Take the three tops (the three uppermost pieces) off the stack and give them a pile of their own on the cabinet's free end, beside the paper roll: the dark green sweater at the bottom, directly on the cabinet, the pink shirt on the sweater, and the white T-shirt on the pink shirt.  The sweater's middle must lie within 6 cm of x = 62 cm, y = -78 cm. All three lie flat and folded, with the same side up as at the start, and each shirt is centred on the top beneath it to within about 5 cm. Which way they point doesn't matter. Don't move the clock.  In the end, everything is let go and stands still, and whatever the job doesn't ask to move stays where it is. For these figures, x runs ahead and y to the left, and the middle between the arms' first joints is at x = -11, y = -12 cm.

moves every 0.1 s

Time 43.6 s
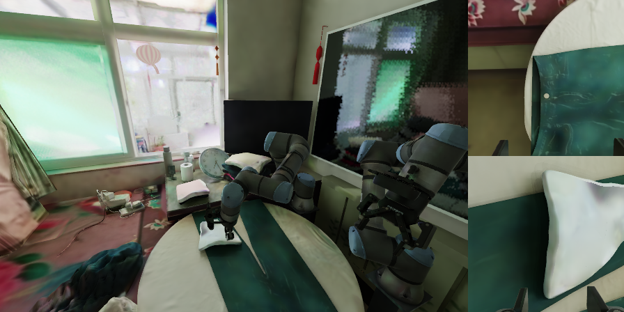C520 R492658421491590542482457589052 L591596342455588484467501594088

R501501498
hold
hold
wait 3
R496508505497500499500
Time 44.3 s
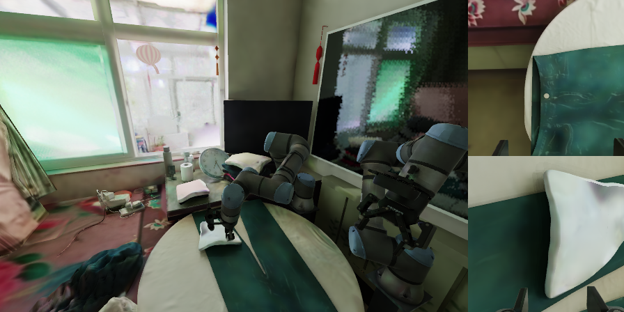C520 R492658421491590542482457589052 L591596342455588484467501594088

R492516510494500498500
R486532519489500497500
R480543526485500496500
R476553531481500495500
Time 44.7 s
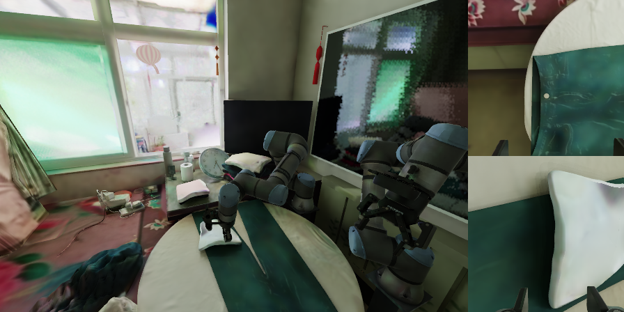C520 R489665424493593535481464591052 L591596342455588484467501594088

R474559534479499495500
R477559531482499496500
R481557527486499497500
R488549520491500498500
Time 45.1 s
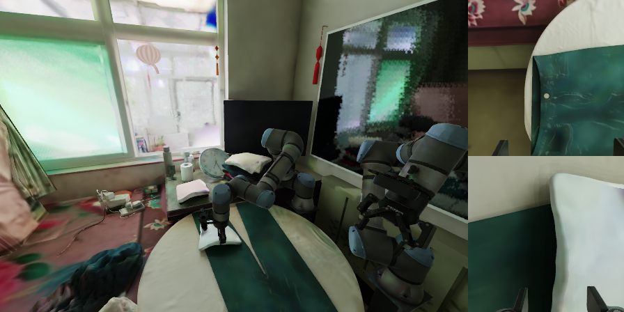C520 R483679432496598520479479596052 L591596342455588484467501594088

R492542514495500499500
R496535509
R498528505
R500519503499500499460
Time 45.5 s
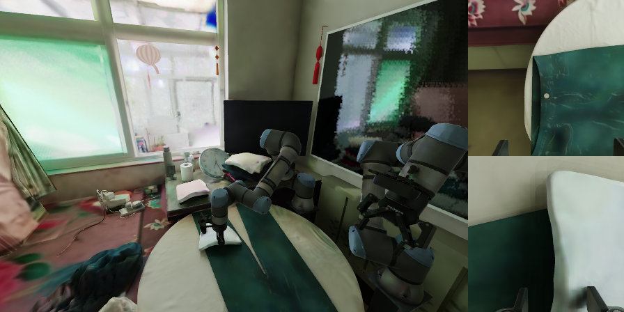C520 R482688434496598517479482596052 L591596342455588484467501594088

R500512502499500499460
R500507502500500499460
R500504502
R500502502500500500460
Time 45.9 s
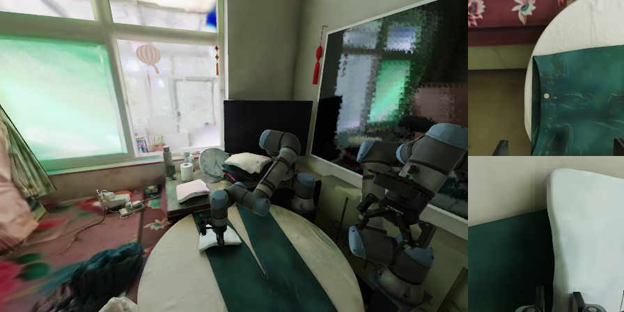C520 R482690434497599517479483596018 L591596342455588484467501594088

R501501501500500500476
R501501501500500500488
R501501501500500500488
R501501501500500500491
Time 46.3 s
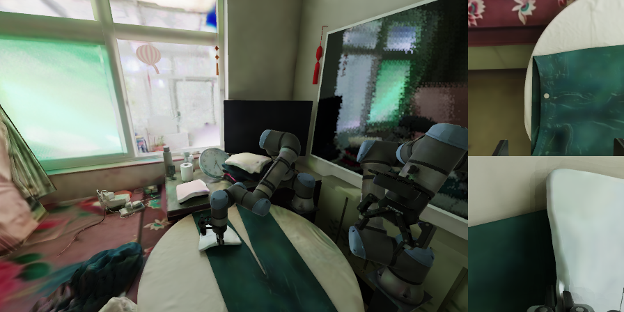C520 R482690434497599517479483596009 L591596342455588484467501594088

R501500501500500500491
R501500501500500500491
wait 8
R500489503502500500492
R499478505
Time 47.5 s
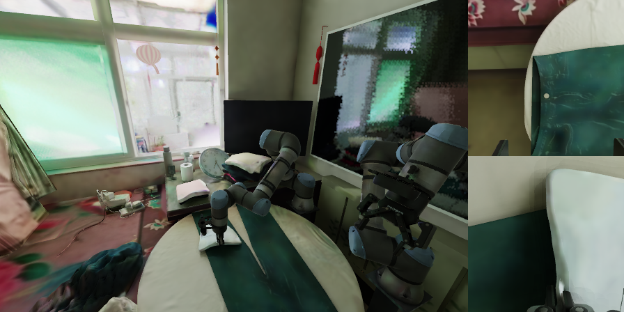C520 R482690435497598517479483596009 L591596342455588484467501594088

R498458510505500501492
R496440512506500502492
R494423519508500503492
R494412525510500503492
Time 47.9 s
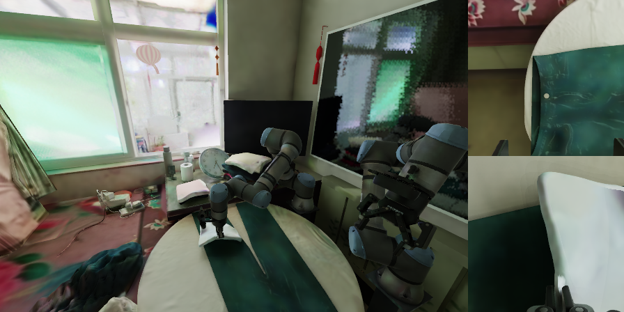C520 R481678438496597522479478595009 L591596342455588484467501594088

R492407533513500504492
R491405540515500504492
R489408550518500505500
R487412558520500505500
